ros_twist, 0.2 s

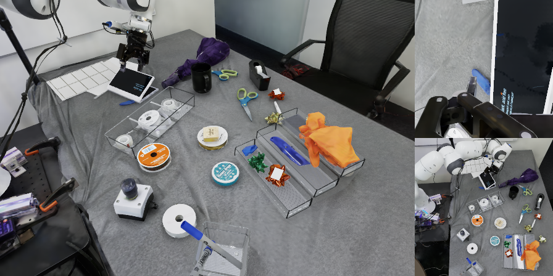R 558 286 80, -49 -18 -85, 80 29 -52, 88. Camera 257 -722 612, 40 62 -67, 81 -58 -5

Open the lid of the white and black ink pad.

twist: {linear: {x: -0.048, y: -0.016, z: 0.051}, angular: {x: -0.02, y: 0.05, z: 0.00}}
gripper: {position: 0.088}
